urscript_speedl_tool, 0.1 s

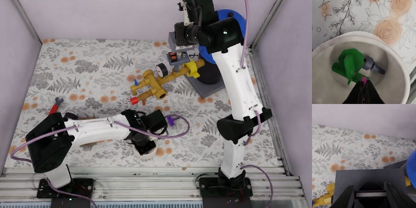R 114 553 588, -17 66 73, 97 -1 24, 29. L -6 888 314, 15 98 8, 49 0 -87, 3. Camera 956, 3 87 49, 100 -4 0

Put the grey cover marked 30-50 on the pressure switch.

speedl(in_tool([0.000, 0.000, 0.000, 0.00, 0.00, 0.00]), a=5) # right
rq_move(255) # right
speedl(in_tool([0.001, 0.001, -0.003, 0.00, 0.00, 0.00]), a=5) # left
rq_move(255) # left
